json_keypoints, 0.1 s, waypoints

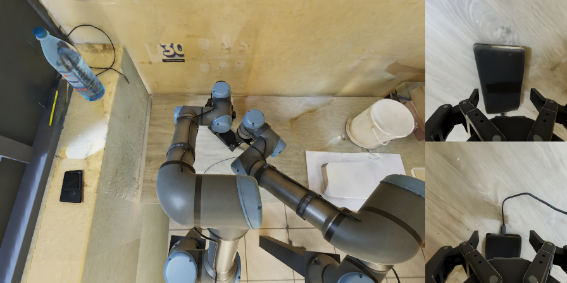R 551 112 42, 3 3 -100, -80 60 0, 87. L 619 192 38, -11 -13 -99, 74 -67 0, 87. Camera 203 238 991, 34 1 -94, 11 -99 3
{"right": {"points": [547.6, 107.9, 162.1, 593.6, 79.5, 42.4, 508.2, 144.0, 42.1]}, "left": {"points": [632.9, 207.7, 156.5, 658.9, 156.4, 38.3, 579.4, 228.1, 38.3]}}

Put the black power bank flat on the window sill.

{"right": {"points": [546.0, 114.9, 153.8, 590.5, 84.4, 33.9, 507.2, 151.7, 33.8]}, "left": {"points": [632.7, 208.0, 156.5, 658.6, 156.6, 38.4, 579.0, 228.2, 38.3]}}
